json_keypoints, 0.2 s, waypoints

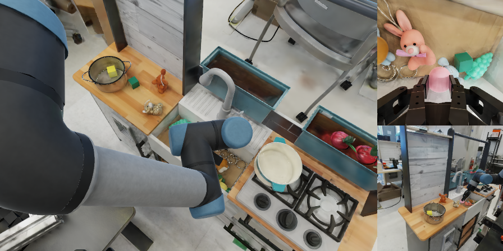R 676 -254 -36, 17 37 -91, -20 92 34, 31. Camera 367 -425 741, 35 28 -89, 64 -76 1
{"arm": {"points": [656.0, -299.2, 73.7, 681.0, -277.8, -44.5, 670.9, -231.1, -27.3]}}

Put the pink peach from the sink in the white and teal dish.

{"arm": {"points": [648.8, -317.4, 127.3, 668.8, -286.6, 12.6, 664.9, -267.7, 18.8]}}
